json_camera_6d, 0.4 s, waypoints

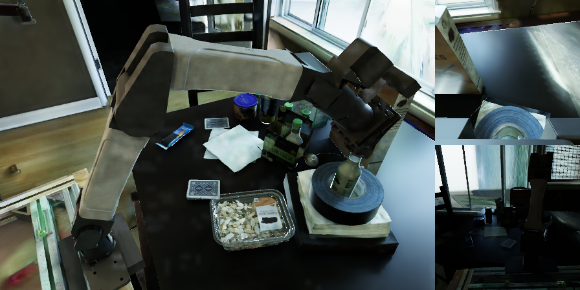R 296 12 590, 76 35 55, 23 64 -73, 23. Camera 634, -2 -75 -66
{"arm": {"position": [0.296, 0.012, 0.590], "rotation": [0.606, -0.684, -0.406, 0.231, 0.640, -0.733], "gripper": 0.023}}

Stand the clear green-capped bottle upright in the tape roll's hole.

{"arm": {"position": [0.299, 0.015, 0.595], "rotation": [0.588, -0.692, -0.418, 0.231, 0.639, -0.733], "gripper": 0.000}}
